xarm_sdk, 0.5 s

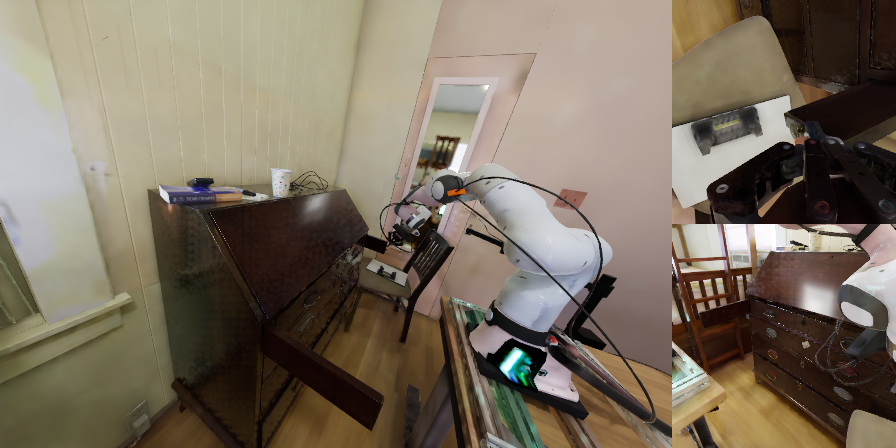R 397 -666 -44, 45 -9 -89, 87 -20 46, 0. Camera 348 584 438, 32 -89 -32, -91 -39 16
arm.set_servo_cartesian([396.8, -665.7, -44.1, 152.6, -0.8, 77.5])
arm.set_gripper_position(0)

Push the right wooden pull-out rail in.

arm.set_servo_cartesian([487.6, -677.2, -54.0, 142.5, 0.1, 70.4])
arm.set_gripper_position(3)
